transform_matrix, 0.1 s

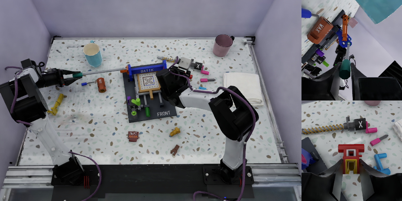R 423 -144 92, 84 -44 -32, -44 -90 6, 32. L 421 335 116, 49 -80 -35, 70 11 71, 18. Camera -168 10 949, 48 0 -88, -1 -100 0
right matrix: 0.314 -0.442 0.841 0.423 -0.091 -0.895 -0.436 -0.144 0.945 0.061 -0.321 0.092; gripper: 0.032
left matrix: 0.524 0.698 0.489 0.421 0.592 0.114 -0.798 0.335 -0.612 0.707 -0.354 0.116; gripper: 0.018

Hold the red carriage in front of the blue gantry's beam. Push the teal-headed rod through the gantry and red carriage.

right matrix: 0.368 -0.350 0.861 0.397 -0.081 -0.935 -0.346 -0.139 0.926 0.057 -0.372 0.173; gripper: 0.000
left gripper: 0.000
